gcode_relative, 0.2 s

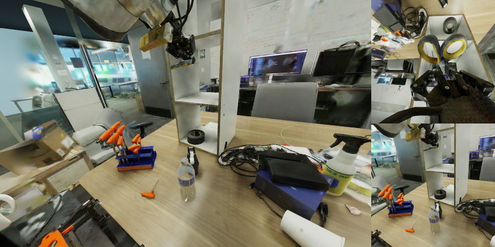R 682 14 519, 68 -15 -71, 15 99 -7, 20. Camera 204 -281 487, 74 54 -41, 56 -83 -8

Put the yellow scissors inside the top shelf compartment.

G91 G1 X-15.0 Y3.8 Z44.8 A0.7 B-0.1 C0.1 S0.0
